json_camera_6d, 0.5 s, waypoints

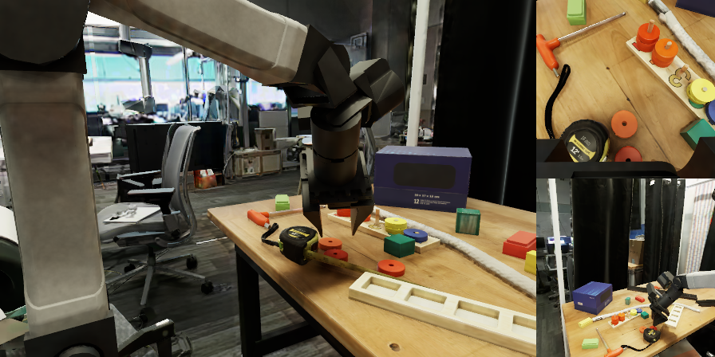R 103 76 522, 14 59 79, 99 -7 -12, 43. Camera 234, -2 -98 -20
{"arm": {"position": [0.103, 0.076, 0.522], "rotation": [0.012, -0.801, 0.598, 0.990, -0.075, -0.120], "gripper": 0.043}}

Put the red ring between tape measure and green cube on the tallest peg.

{"arm": {"position": [0.105, 0.112, 0.529], "rotation": [0.063, -0.767, 0.639, 0.995, 0.003, -0.095], "gripper": 0.043}}
